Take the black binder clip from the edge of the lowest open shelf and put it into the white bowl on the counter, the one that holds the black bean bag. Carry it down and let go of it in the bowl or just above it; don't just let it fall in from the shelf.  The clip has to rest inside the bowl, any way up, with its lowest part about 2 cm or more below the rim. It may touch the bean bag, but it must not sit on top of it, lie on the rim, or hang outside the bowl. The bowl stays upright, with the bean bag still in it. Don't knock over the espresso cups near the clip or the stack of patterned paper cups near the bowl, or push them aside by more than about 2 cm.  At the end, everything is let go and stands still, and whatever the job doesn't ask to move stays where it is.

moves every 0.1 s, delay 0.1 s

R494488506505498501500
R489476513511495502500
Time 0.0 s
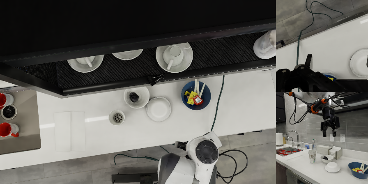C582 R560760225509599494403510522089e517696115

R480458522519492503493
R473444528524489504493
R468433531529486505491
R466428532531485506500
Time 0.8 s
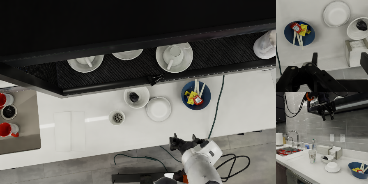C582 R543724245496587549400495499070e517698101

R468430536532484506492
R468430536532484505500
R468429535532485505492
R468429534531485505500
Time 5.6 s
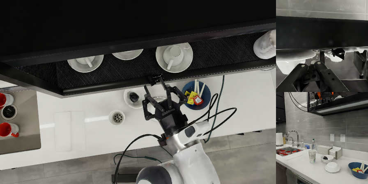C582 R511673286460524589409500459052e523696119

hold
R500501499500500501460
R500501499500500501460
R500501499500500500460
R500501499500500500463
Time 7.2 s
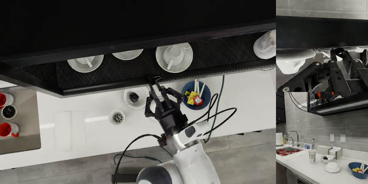C582 R511673285460524589409500459018e523696118

R506488457492504500490
R503510454486508500490
R499534456482510501490
R494564475478513501490
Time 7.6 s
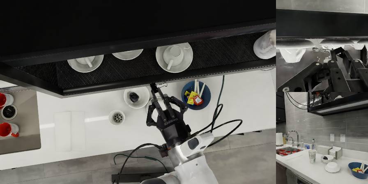C582 R513672275466532589406497465018e523697111

R491585492475515501490
R490597505474516501490
R491600512475517501490
R493598515475518501490
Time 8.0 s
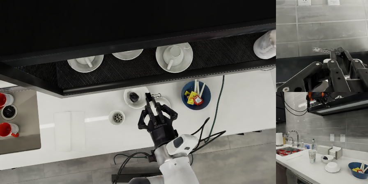C582 R508695275475549583403491477018e520697109

R495595517476518501490
R496593517476518500490
R496593517476518500490
R497592518476519500490
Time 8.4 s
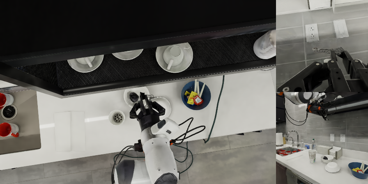C582 R504724280486567573401487493018e516696116

R497591518477519500490
R498590519477519500490
R498589520477520500490
R498587522477520500490
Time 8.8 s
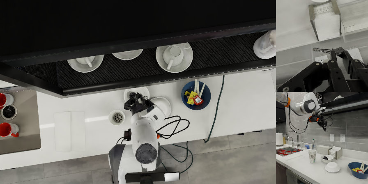C582 R499752284496582557401488510018e513697129

R498585524477520500490
R499584526478520500490
R499583527478519499490
R499575526480518499490
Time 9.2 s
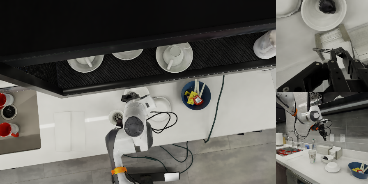C582 R496782289503594535405492529018e511703148

R498568525482517499490
R500554522485515498490
R502542519487513498490
R505524514491511497490
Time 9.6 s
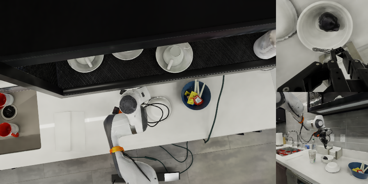C582 R493799293505597522407496537018e510709161

R508510510495509497490
R510500506497507497490
R511496503498506497490
R512496501498506497490
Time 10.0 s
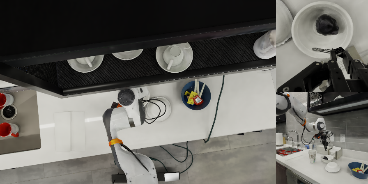C582 R492802295505598519408497540018e509713167

R512498501498506497490
R510500501498505498490
R507501501498503499490
R505502502
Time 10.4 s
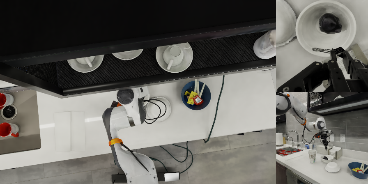C582 R494801295508598517410500543018e509714167

R503501501
hold
hold
R498499499
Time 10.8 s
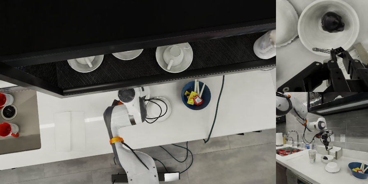C582 R495802296508598516410500544018e509714168

R498499499
R498500499
R498500499
hold
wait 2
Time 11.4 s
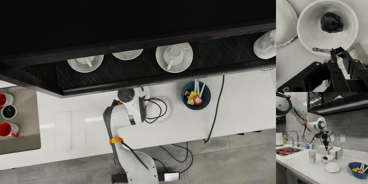C582 R495802295508598516410500544018e509714168

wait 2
R505510503498502501490
R508520507496504502490
R512534513493506504490
R513544518490508507490
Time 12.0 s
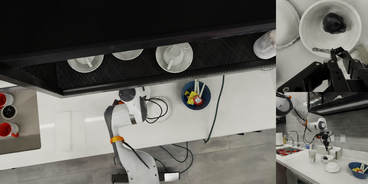C582 R498805295509599513411502546018e510717171

R510552520491507507490
R507555521494506507490
R501551517497503505490
R496544512499501504490
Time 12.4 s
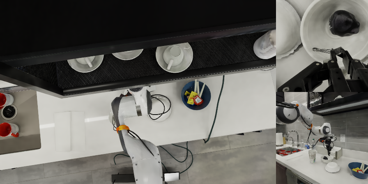C582 R503821298505600504414503552018e512725179

R493532511501500503490
R492523510502500503490
R493512509502500503490
R493506509503500503490
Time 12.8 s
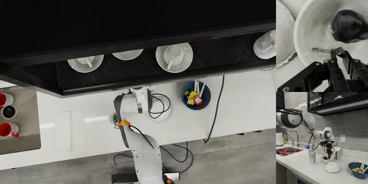C582 R503830299505600502414503552018e512730183

R493502509503500503490
R493501508503500503490
R493501507503500503490
R494502507502500502490
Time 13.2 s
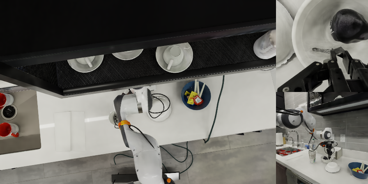C582 R502830300504600503415502552018e512730183

R495502505
R497502504
R498501503
hold
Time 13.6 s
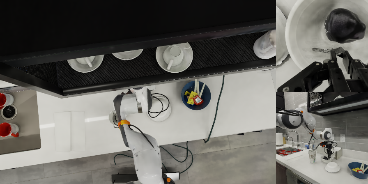C582 R500831301502600504415500552018e512731184

R502500501
R503500500
R502500500
hold
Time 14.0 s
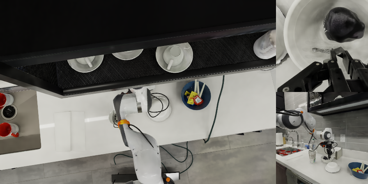C582 R501831301503600504414500552018e511731184

hold
hold
hold
R500499499500500500520
R500499499500500500520
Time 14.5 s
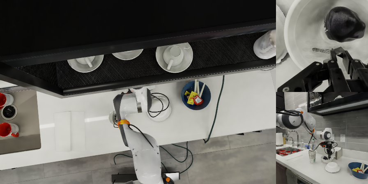C582 R501831301503600504414500552018e511731184

R500497499500500500520
R500496499500500500510
R500485499500500500505
R500475499
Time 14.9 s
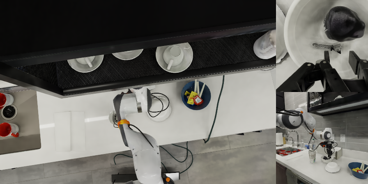C582 R501830302503600505414500552038e511731184

R499458495500500500516
R499444489499500500512
R497435482498500500531
R495432477497500500522
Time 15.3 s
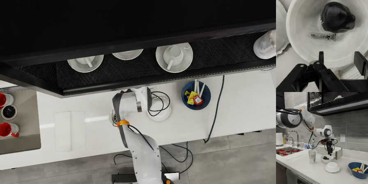C582 R500815302503600506414499552061e511727181

R495441476497500500534
R495451477498500500524
R498471481498500500514
R500486485
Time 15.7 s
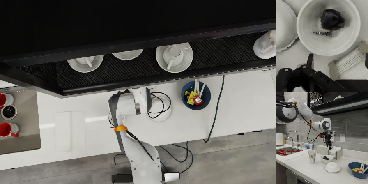C582 R498801300502600507414498551089e511722177

R501497487497501500500
R502501488497501499500
R502501488497501499500
R502501489497501499500
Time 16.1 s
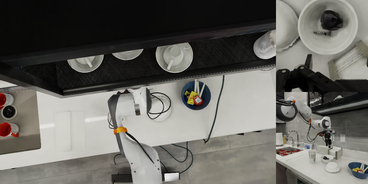C582 R498800299502600506414499551089e510721176

R502500490
R501499492
R501498494
R501497496
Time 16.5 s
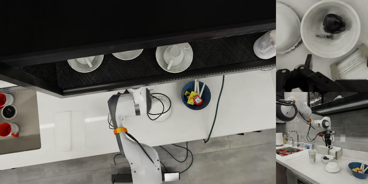C582 R498801297502600504414500551089e510721175

R501498498
hold
hold
hold
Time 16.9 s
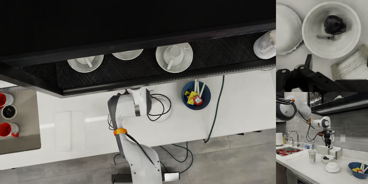C582 R498800296502600504415500552089e510720175

hold
hold
hold
hold
hold
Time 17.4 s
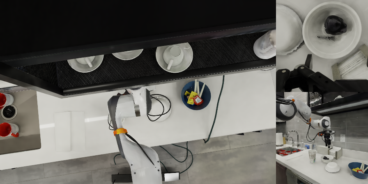C582 R499800296503600504415501552089e510720175

hold
hold
hold
hold
